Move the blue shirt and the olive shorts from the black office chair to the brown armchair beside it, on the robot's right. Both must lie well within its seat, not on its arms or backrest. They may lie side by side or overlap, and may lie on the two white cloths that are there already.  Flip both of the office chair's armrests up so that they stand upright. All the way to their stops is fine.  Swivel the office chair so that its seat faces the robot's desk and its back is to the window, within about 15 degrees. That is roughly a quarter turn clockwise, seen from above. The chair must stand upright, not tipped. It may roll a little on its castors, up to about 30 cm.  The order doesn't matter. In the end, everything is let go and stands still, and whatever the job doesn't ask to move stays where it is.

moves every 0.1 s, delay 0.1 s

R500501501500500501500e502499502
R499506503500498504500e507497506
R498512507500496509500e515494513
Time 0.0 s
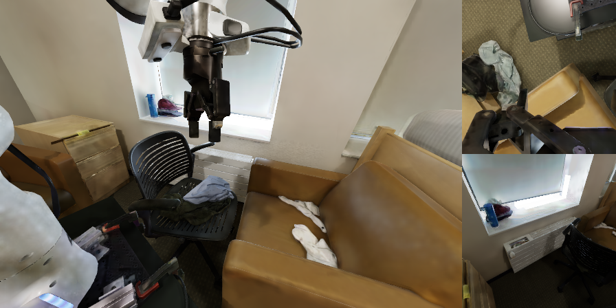C529 R488536321504594467442529577088e394448270

R497520512500493515500e525490523
R497528516501491520500e536487533
R498534521502489525500e548486542
R499540524503488530500e559488550
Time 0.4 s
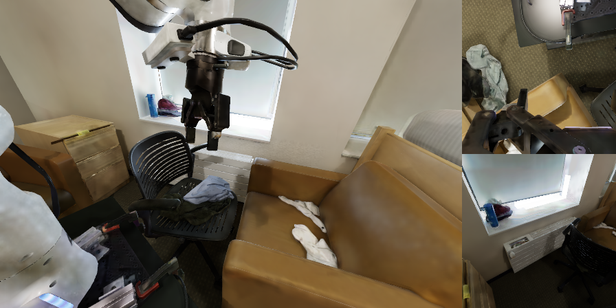C529 R485543323494594467434521572088e399446274

R500547528505487533500e570491557
R499552531508487536500e579497561
R498558532511487538500e586505563
R496562534513487539500e591515563
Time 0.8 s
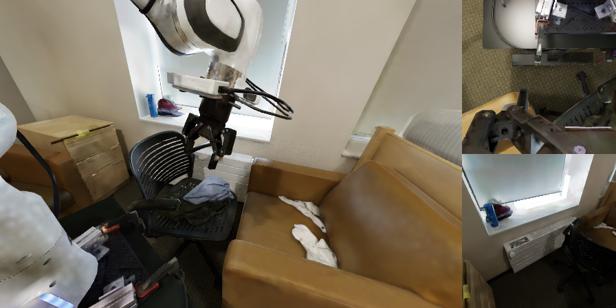C529 R482559332465590472422489562088e418444289

R494565534516488539500e594525561
R492567534519490539500e595535557
R490568534522493538500e593545552
R489568533524495536500e590554546
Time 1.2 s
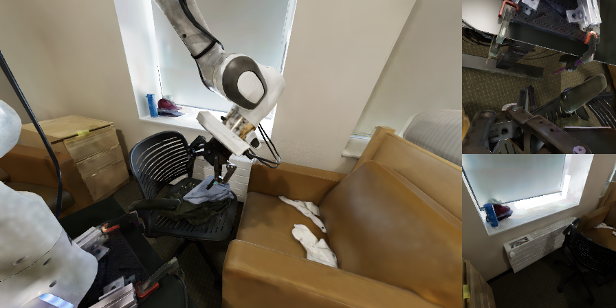C529 R478577339441578480425456549088e439449303

R488568531526497534500e585561539
R487566530526499531500e578566532
R487563528526502527500e570568526
R487558526526504524500e561568519
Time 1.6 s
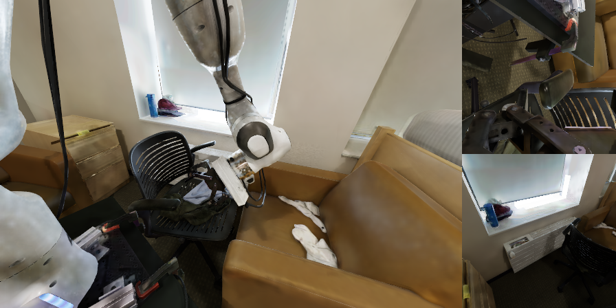C529 R472598346419559495443425533088e461464314

R488551523524505521500e552565514
R489544521522505517500e543560509
R492535518519505514500e534552505
R495526516516505511500e525541502
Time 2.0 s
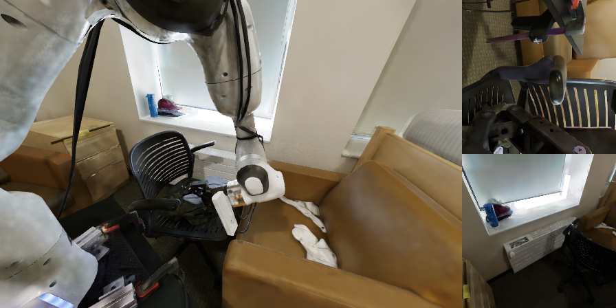C529 R466615351410542510460410517088e476481319

R498515513512504508500e517529500
R502505510508503505500e510517499
R504498509505502503500
R505494508504501502500
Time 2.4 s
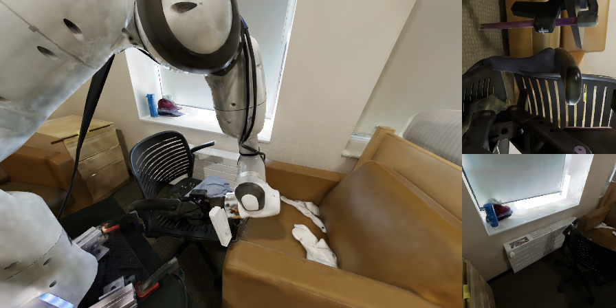C529 R464622353408535516466406509088e481490320

R505492507504501502500
R504493506503501502500
R503493505503501503500
R502495503502501502500
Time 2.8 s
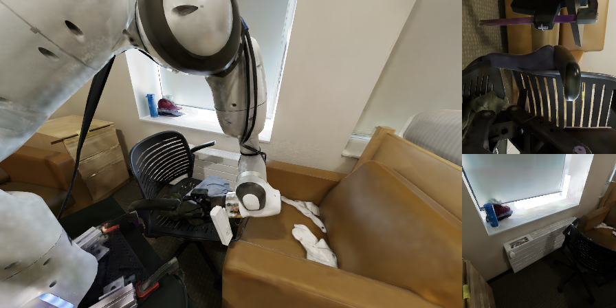C529 R465621354408535517466406508088e481490320

R502497502
hold
hold
hold
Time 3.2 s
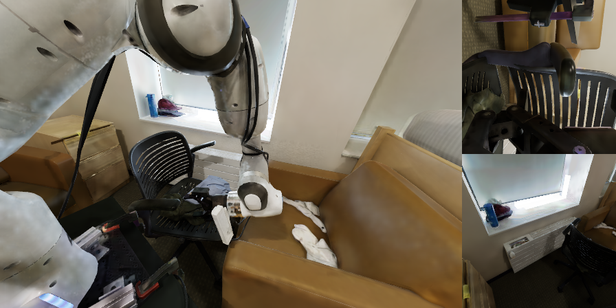C529 R466620355407533518468406507088e481490320

hold
hold
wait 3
R485503502499498500500
R471507504498495500500
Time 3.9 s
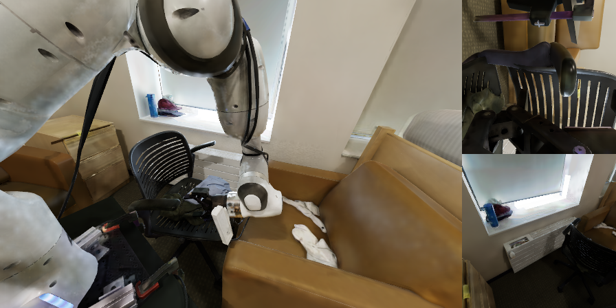C529 R465620355407533518468406507088e481490320

R460509506498494501500
R464511504497494499500
R467512502497494498500
R473511501496495497500
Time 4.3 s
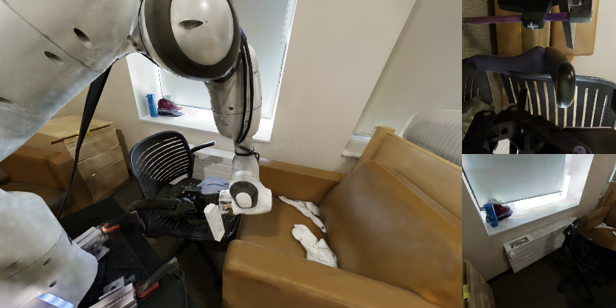C529 R456621357405530514471404505088e480491322

R476510501497496497500
R479509500497497497500
R482509500497497497500
R484508499497498497500
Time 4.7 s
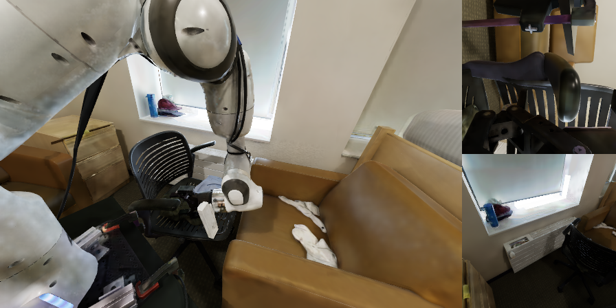C529 R450623358405529509471404505088e479492325

R486508499497498497500
R487508499497498497500
R487508499497498497500
R487508499497498497500
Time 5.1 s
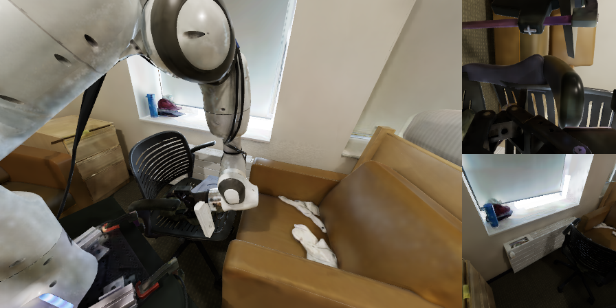C529 R447624359405529508471404504088e478492326

R490507499497499497460
R492506498497499496460
R495505498497499496460
R496505497497499496460
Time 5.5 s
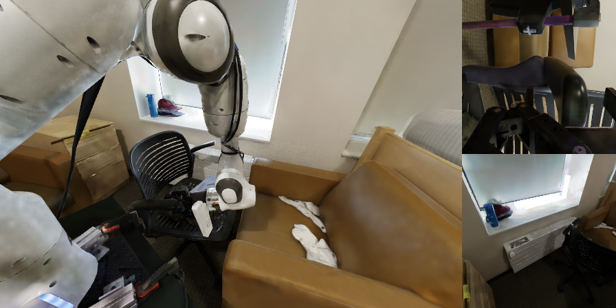C529 R445624359405529507471404504066e478492327

R496504498497500497460
R497504497497500497460
R497503498497500497460
R498501498497500498465
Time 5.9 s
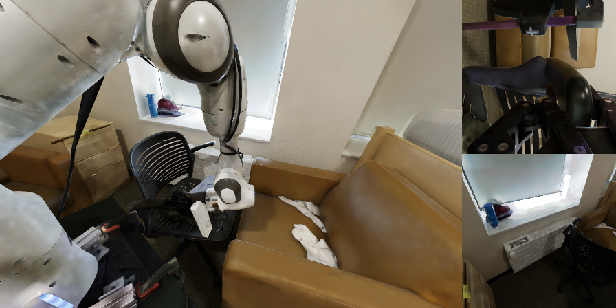C529 R444625359405530506470405505031e478492328

R499499499498500498474
R500499499498500498475
R500499499498500499475
hold
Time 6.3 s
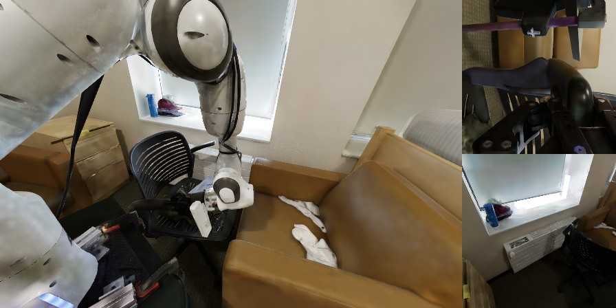C529 R444626359405532506469405506026e477492328

hold
hold
hold
hold
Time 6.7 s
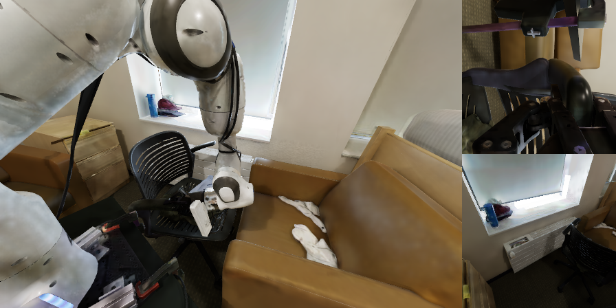C529 R444626359405532505468405507026e476491328

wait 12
R500499500
R500500501
R500498502500500499490
R499497503
R497492504499500495490
R495488505499500492490
R489480507498501486490
R483474508497502481490
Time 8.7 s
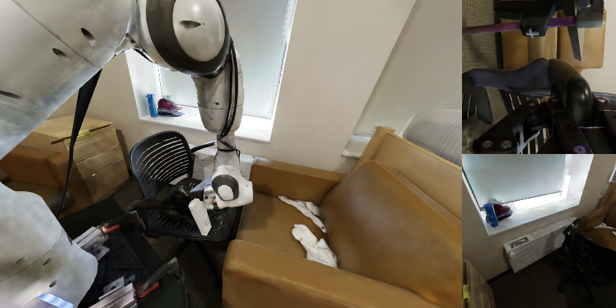C529 R443624359407536506464407509026e473486328

R476469510495504476490
R470465511495505473490
R465464513494506472490
R462465515494506471490
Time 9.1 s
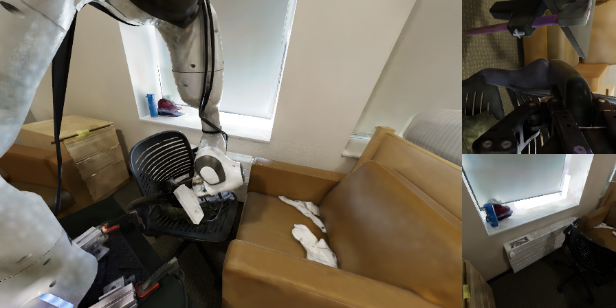C529 R437617360415552507449415516026e462471326

R460467517494507472490
R459469518494507472490
R470477515497504478490
R471480516497504479490
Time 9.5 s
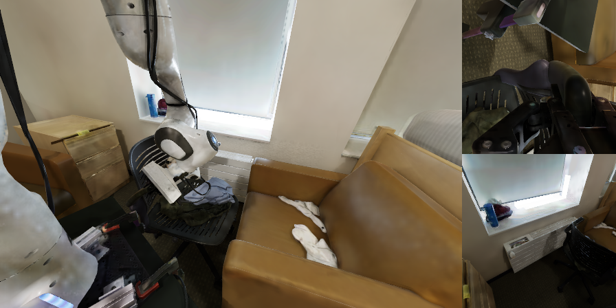C529 R425609364430571508433431528026e441455319

R471481517497504480490
R475485515497503483490
R472485518496504482490
R469485520496504481490
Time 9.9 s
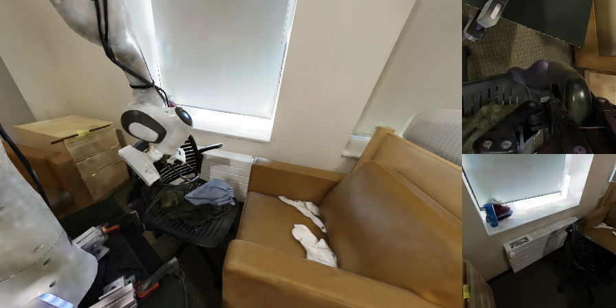C529 R416604368445583507424447538026e425448312

R472488519496504483490
R469488522496505483490
R467489525495506483490
R471491523495504485490
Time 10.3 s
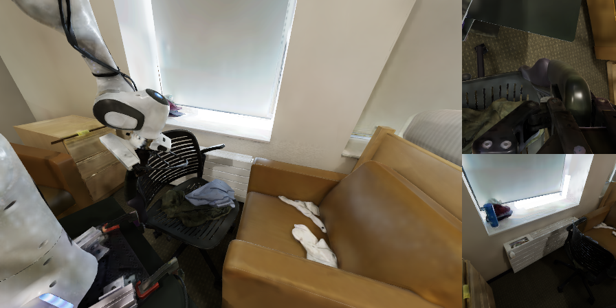C529 R408601373457590505421460546026e416446307

R469491526494505484490
R466492530493506485490
R468493530494506486490
R465495535493508487490
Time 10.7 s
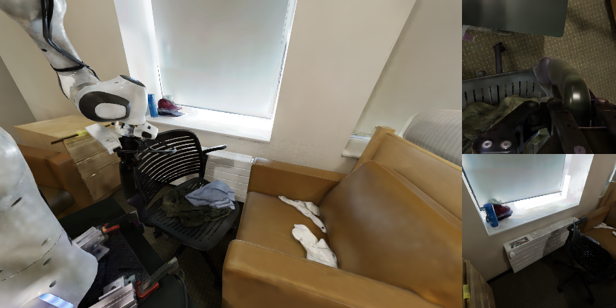C529 R400598378473596499419477553026e412445306

R463496541493509488490
R463497542493508490490
R463498547492509491490
R463499550491510492490
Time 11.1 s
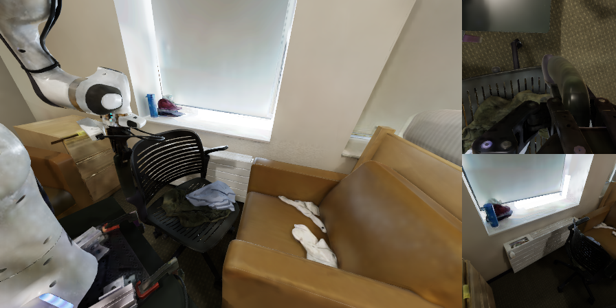C529 R391596386488599493422495563027e412447311

R466499549491509492490
R467500552490509492490
R467501555489509492490
R470501554489508492490
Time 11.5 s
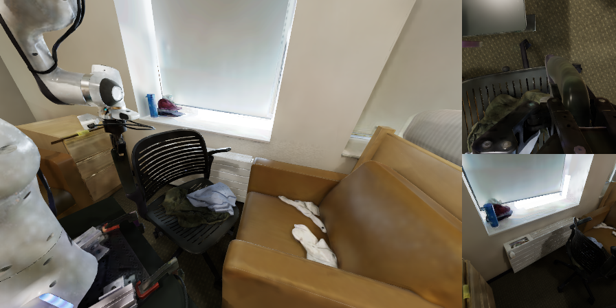C529 R384596395496599486429507570027e414451321

R471502557489509492490
R473503558488509492490
R476503557489508492490
R481503548491505494490
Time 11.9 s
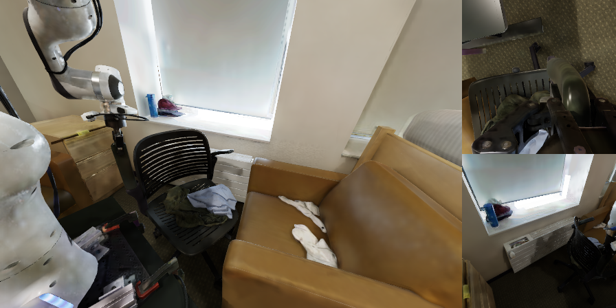C529 R377596406502597476438520576027e413458334

R485503544493504495490
R488503539493502496490
R489503536494501496490
R490503533494501497490
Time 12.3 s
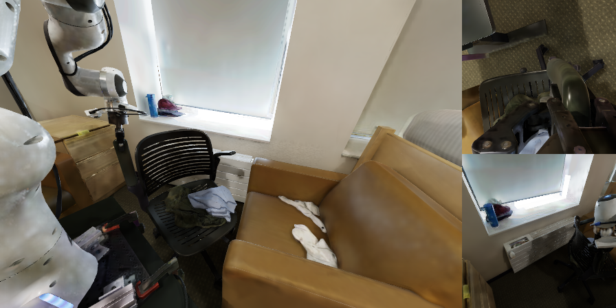C529 R374596414505595468445529579027e411466344

R492503530495500497490
R493503528496500498490
R494503526497499498490
R494502524497499498490
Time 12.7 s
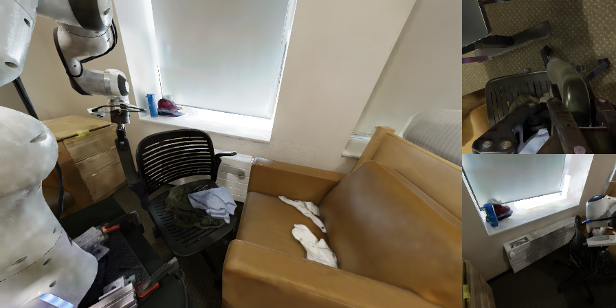C529 R372597419507593464450534579027e410472349

R494502523497498498490
R495502522497498499490
R496502519498497499490
R496502517499497500490
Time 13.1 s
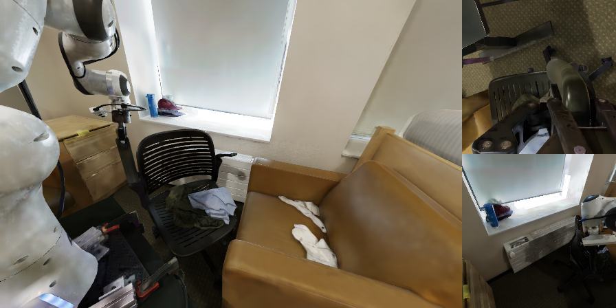C529 R371597422507592461452537579027e408476352

R497501515500496500490
R497501513500496500490
R497501513500496500490
R497501513500496500490
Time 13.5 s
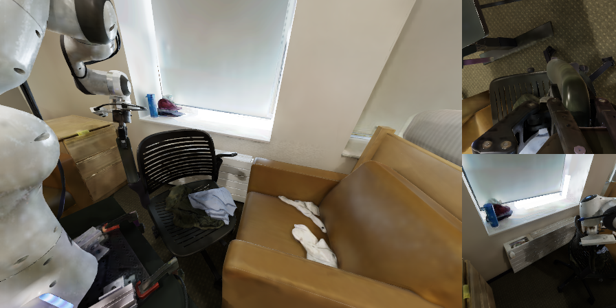C529 R371597423508592461453538579027e408477353

R498501512500496501490
R498501512501497501490
R499500510501498502490
R499500507
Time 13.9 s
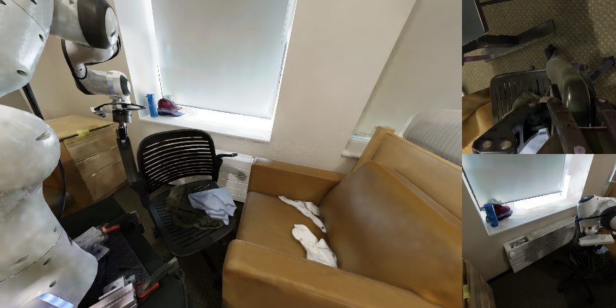C529 R371598425509591460451539578026e407479354

R499500504
hold
hold
hold
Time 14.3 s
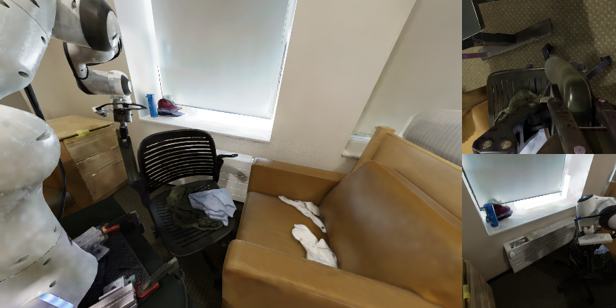C529 R371598426509592461450538578026e407480355

hold
hold
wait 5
R500500499500500500536
R500500500500500500536
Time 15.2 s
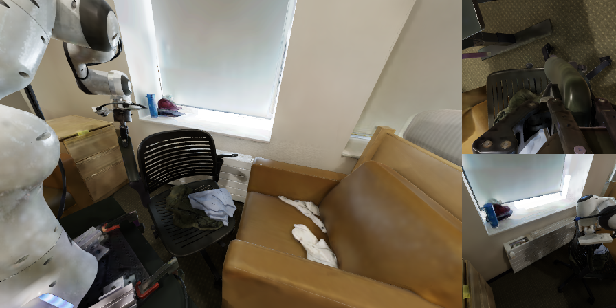C529 R371598426509592461450538578026e408480354

R500481506507500504540
R499462512513501509540
R503445512518501512540
R508433508520501513536
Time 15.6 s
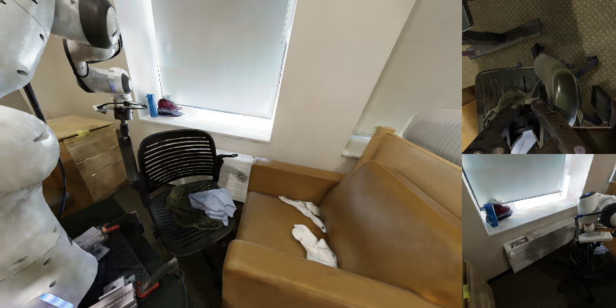C529 R369594431503595468447529580058e409477352

R524445496519501509526
R538462485516502506517
R546478477514503503507
R549489474512503502500
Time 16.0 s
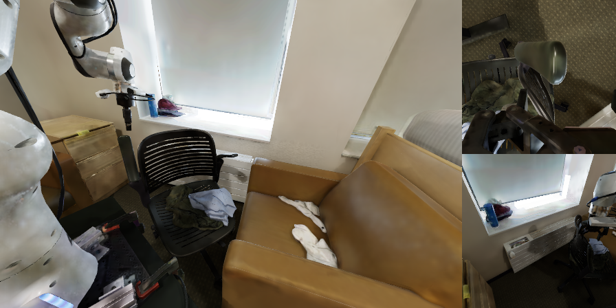C529 R375579436492599488446506584089e415463340

R549494474511503502500
R549494474510503502500
R537494478508502501500
R537493479508503501500
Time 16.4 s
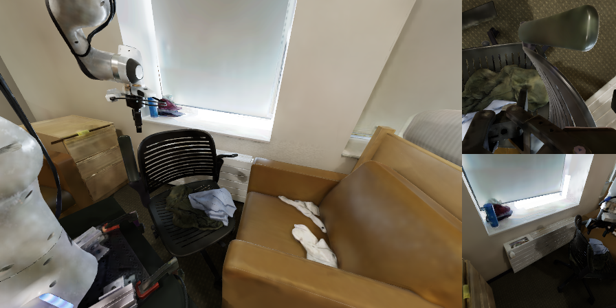C529 R391578432489599500448494585089e418455329

R538493480508503501500
R543493480509503501500
R536494482507503500500
R537494483508503500500
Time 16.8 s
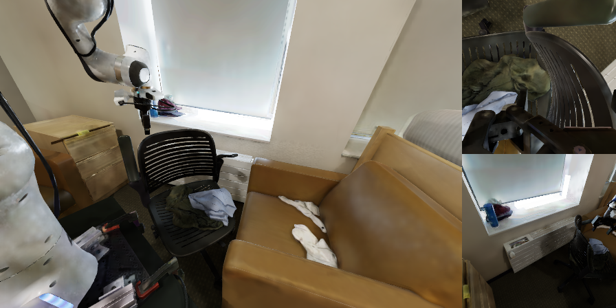C529 R401577429487599507449487585089e419452323

R538494483509503501500
R543494483510503502500
R536495484508502501500
R538496485508502500500
